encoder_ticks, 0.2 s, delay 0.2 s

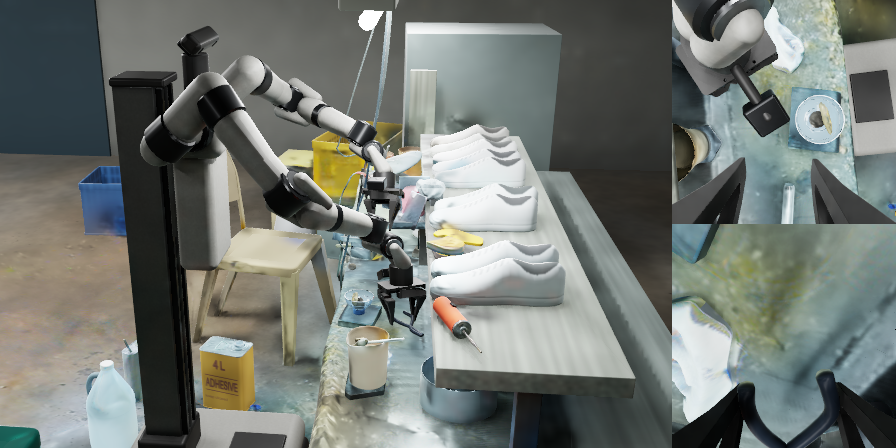R joints -42 11 -71 -68 -38 28 -66, 473 -33 60, 6 -12 -99, 90 43 0, 56. L joints -38 61 -48 -121 7 25 -60, 411 100 248, -1 -49 -87, -99 12 -6, 40. Camera 498 -1749 928, -10 93 -34, 99 11 0
1573,2172,1242,1280,1610,2370,1296,56,1616,2746,1503,671,2127,2330,1366,40

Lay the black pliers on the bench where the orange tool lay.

1624,2094,1293,1420,1549,2319,1327,30,1616,2746,1503,671,2127,2330,1366,42
